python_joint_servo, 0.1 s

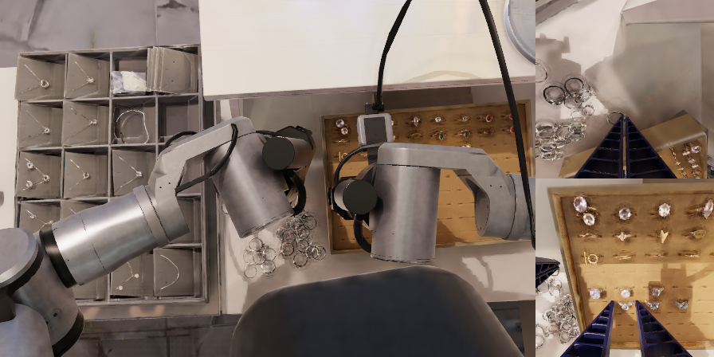R joints -46 -48 62 -121 -39 88 -8, 308 -147 55, 28 -3 -96, -8 -100 0, 28. L joints -57 25 -64 -90 45 68 -42, 365 -59 39, 23 -26 -94, 80 -49 33, 5. Camera 116 29 1113, 22 -4 -97, -16 -99 0
right.servo_j([-0.801, -0.841, 1.078, -2.113, -0.676, 1.529, -0.139])
right.gripper.move(0.028)
left.servo_j([-0.992, 0.431, -1.118, -1.578, 0.782, 1.183, -0.727])
left.gripper.move(0.005)

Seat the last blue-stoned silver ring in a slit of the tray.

right.servo_j([-0.806, -0.854, 1.060, -2.138, -0.705, 1.553, -0.129])
right.gripper.move(0.033)
left.servo_j([-0.945, 0.495, -1.148, -1.710, 0.691, 1.138, -0.733])
left.gripper.move(0.001)
